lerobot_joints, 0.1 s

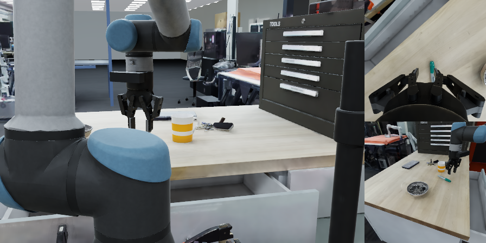R joints -196 -83 115 -122 -90 -167, 501 -6 84, -1 1 -100, 49 87 0, 45. Camera -511 -26 321, 97 -10 -22, -10 -100 0
{"j1.pos": -196.3, "j2.pos": -82.7, "j3.pos": 115.1, "j4.pos": -121.8, "j5.pos": -89.7, "j6.pos": -166.7, "grip.pos": 53}

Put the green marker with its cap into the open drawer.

{"j1.pos": -193.8, "j2.pos": -77.9, "j3.pos": 110.2, "j4.pos": -122.2, "j5.pos": -90.1, "j6.pos": -170.9, "grip.pos": 53}
